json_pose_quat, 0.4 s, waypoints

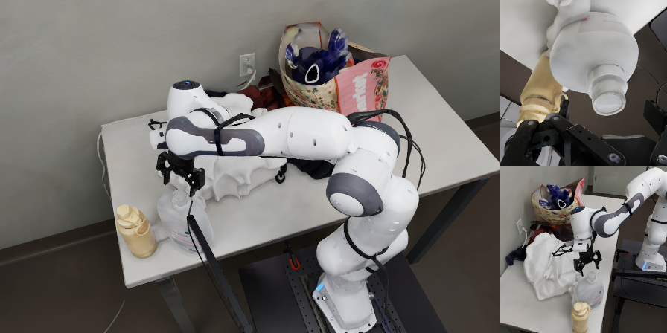R 340 427 314, -23 24 -94, -72 -69 0, 88. Camera -337 422 1329, 55 -18 -81, -31 -95 0
{"arm": {"position": [0.340, 0.427, 0.314], "rotation": [0.067, -0.906, 0.387, 0.158], "gripper": 0.088}}

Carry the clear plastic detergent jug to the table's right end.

{"arm": {"position": [0.333, 0.428, 0.294], "rotation": [0.067, -0.905, 0.392, 0.153]}}
